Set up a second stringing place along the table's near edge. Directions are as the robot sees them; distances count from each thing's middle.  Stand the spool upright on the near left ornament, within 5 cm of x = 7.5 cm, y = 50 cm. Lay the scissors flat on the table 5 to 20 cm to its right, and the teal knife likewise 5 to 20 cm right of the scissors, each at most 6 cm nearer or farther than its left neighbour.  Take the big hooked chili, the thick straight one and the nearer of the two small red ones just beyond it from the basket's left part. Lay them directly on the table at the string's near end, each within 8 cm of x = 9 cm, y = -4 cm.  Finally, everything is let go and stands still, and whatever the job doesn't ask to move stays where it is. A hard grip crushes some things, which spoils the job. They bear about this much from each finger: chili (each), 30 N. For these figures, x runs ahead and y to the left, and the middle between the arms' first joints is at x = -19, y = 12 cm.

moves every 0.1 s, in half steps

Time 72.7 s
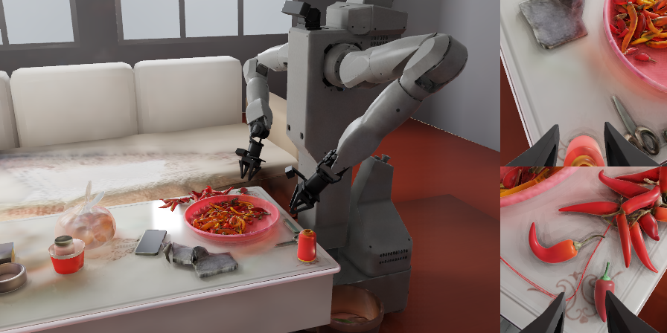C520 R493704764471587460418499558033e509612885 L532679632437577506508499600038e630555598

R508482420498488499500
R507486417498488499500
R506490419500488500500e484570451
R506490419500488500500e485570448
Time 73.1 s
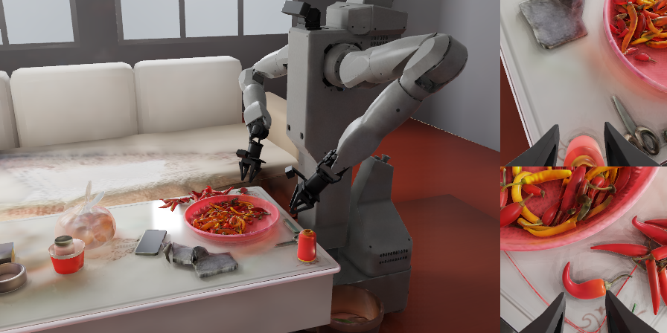C520 R493700748473586457414499551033e504624876 L532679632437577506508499600038e630555598

R513498424499490497500
R522504427502488494500
R507494424501490498500
R500488419500490500500
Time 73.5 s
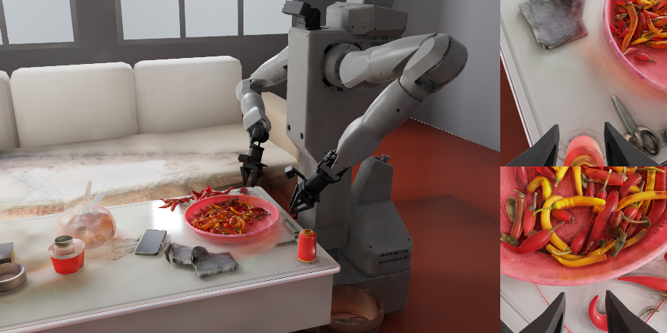C520 R496700735479587456411501545033e500635865 L532679632437577506508499600038e630555598

R502490420500490500500
R506494421501490498500
R506492421501490498500
R504492420501490498500
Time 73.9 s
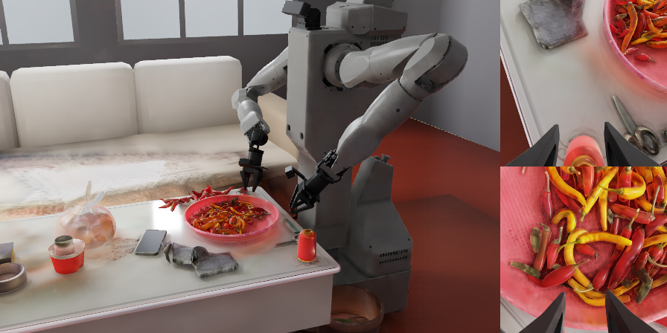C520 R497700721483588456408502539033e495643852 L532679632437577506508499600038e630555598

R504492420501490498500e452518416
R504492420503490497500e443508413
R498490418503490499500e442502408
R492486412502490501500
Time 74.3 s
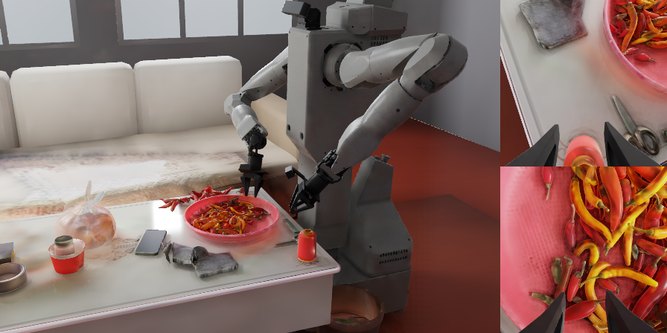C520 R498699706488589457406504534033e486646836 L532679632437577506508499600038e630555598

R499488416503490499500
R506494421503490497500e455494409
R509498422503490497500e450484409
R500492419504490500500e450478405
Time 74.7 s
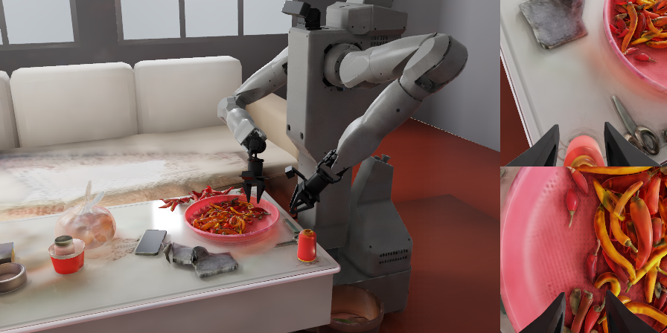C520 R500700693494591460404506528033e479646820 L532679632437577506508499600038e630555598

R487484412502492501500
R499490423503492499500
R505500451503494499500e465470438
R511512466503494497500e462460448
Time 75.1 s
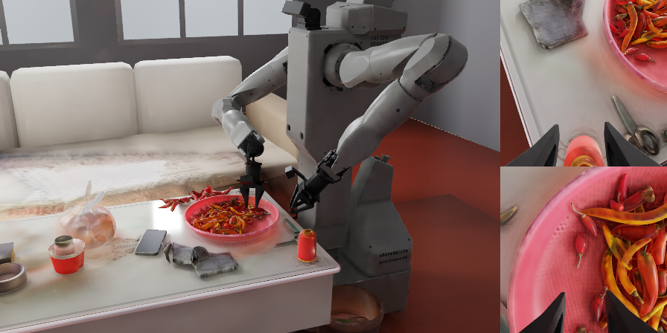C520 R500699680495592460403506524033e475645806 L532679632437577506508499600038e630555598

R497508467503494499500
R478498460
R490502469501498503500e478472460
R506506483e478470468
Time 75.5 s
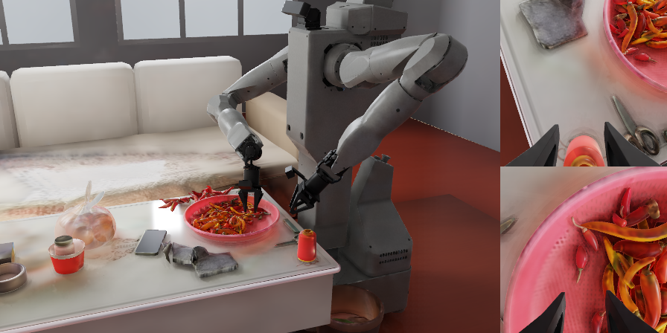C520 R500702676498593463403507522033e470639799 L532679632437577506508499600038e630555598

R506506489
R489498483
R495512492
R500516496
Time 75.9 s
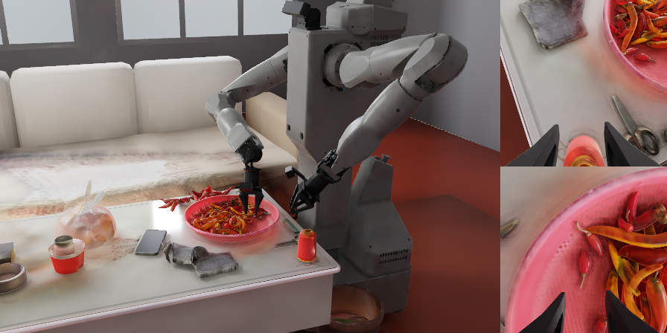C520 R499702674497593462403506522033e468637796 L532679632437577506508499600038e630555598

R499518497e496494492
R503510497e496492494
R503504499
R498494495
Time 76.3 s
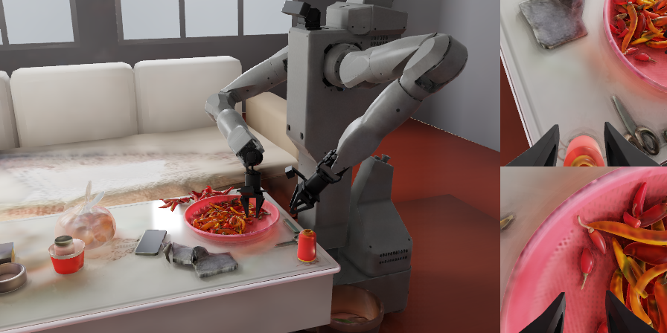C520 R500705674498593463403506521033e468637796 L532679632437577506508499600038e630555598

R497494497
hold
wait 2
R499522491500494500495
R497542484500492500495
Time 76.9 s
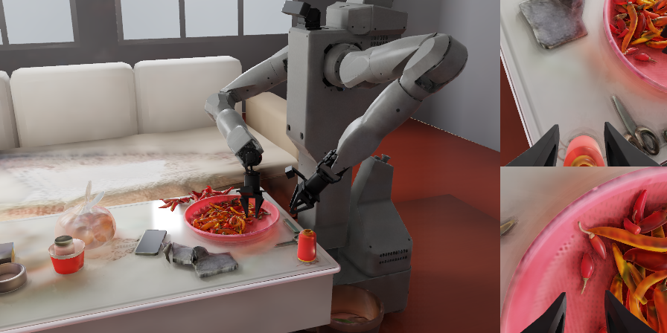C520 R499707672499592462402507519030e468637795 L532679632437577506508499600038e630555598

R496538488
R501532492500496500500
R503528492500494500500e516522497
R503530491e518524496
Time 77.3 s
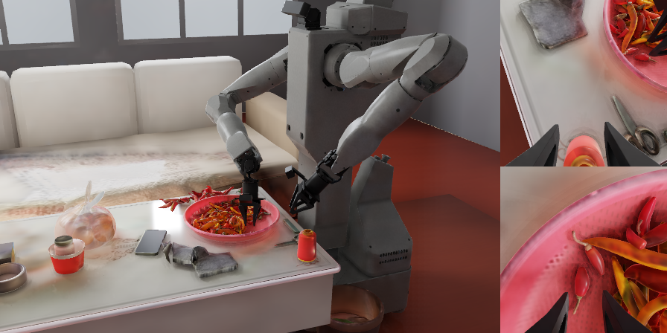C520 R498712670499592461402506516028e469638792 L532679632437577506508499600038e630555598

R507532498503496497500
R509522499
R501512496
R498510495
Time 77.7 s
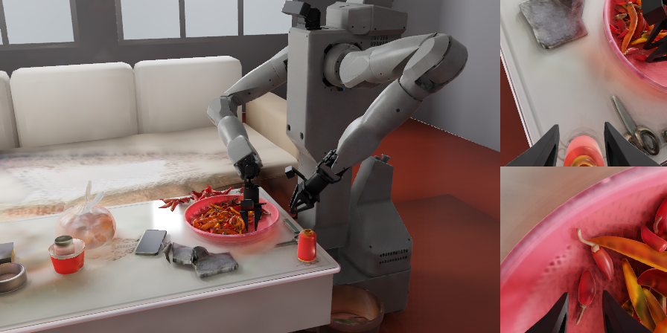C520 R499716670501593462401507515028e471640791 L532679632437577506508499600038e630555598

R500514496e515518501
R501516496e516520502
R506522500
R509518503
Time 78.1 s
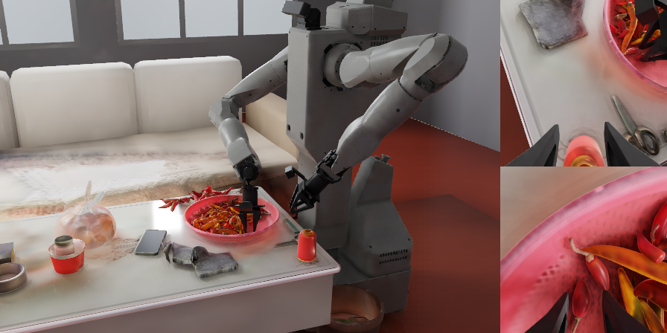C520 R498719668500592462401507515028e473643791 L532679632437577506508499600038e630555598

R506508502
hold
hold
hold
R500500500500500500495
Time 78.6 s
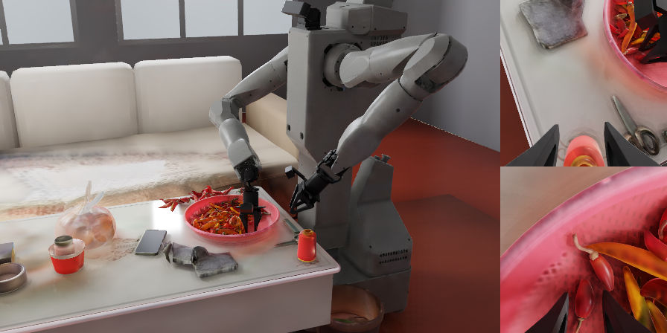C520 R499719668501593462401507515027e473643791 L532679632437577506508499600038e630555598

R500500500500500500495
R502502501500500500492
R502502501500500500492
R500500500500500500492
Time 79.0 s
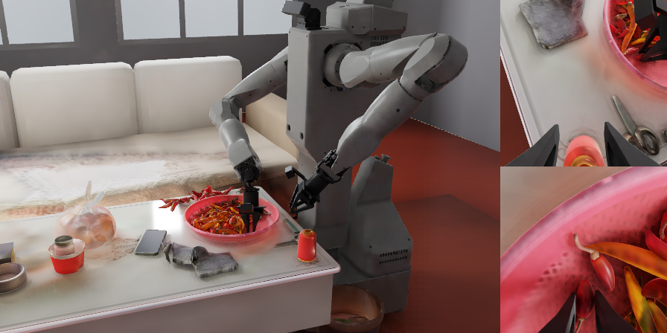C520 R499719669501593462401507515015e473643791 L532679632437577506508499600038e630555598

R500500500500500500493
R500500500500500500495
hold
hold
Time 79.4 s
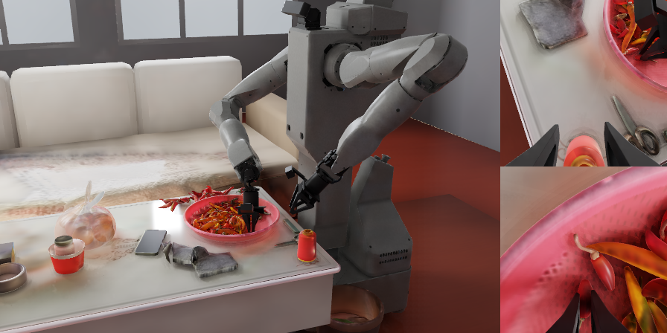C520 R499719669501593462401507515009e473643791 L532679632437577506508499600038e630555598

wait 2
R499480504
R500462506
R501444515498502499500
R497436525
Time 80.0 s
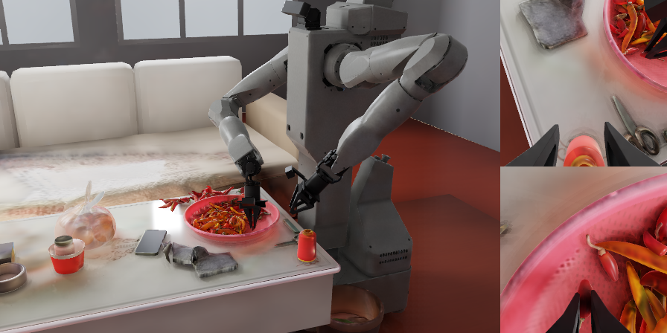C520 R501712669502592461401508515009e472642793 L532679632437577506508499600038e630555598

R494462523
R495488513
R496500505
hold
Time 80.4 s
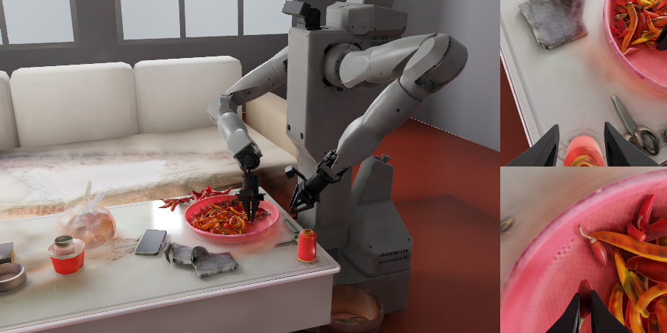C520 R499708672501592461401507516009e471641797 L532679632437577506508499600038e630555598

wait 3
R501484522499502502500
R501468543
R504466563498504499500
R491478571497506501500
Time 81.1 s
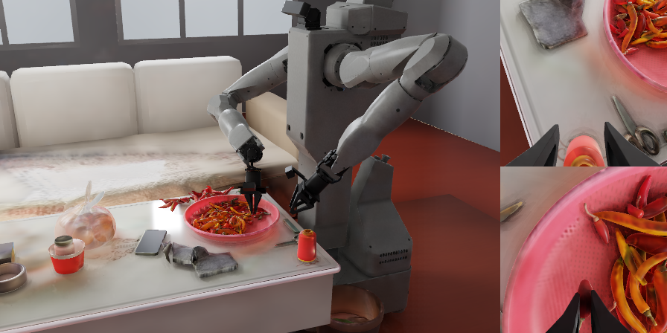C520 R501703680500592461402507516009e470639804 L532679632437577506508499600038e630555598

R492488574497506501500e492478574
R495492573497506501500e497478573
R498496574
R492494569497506501500
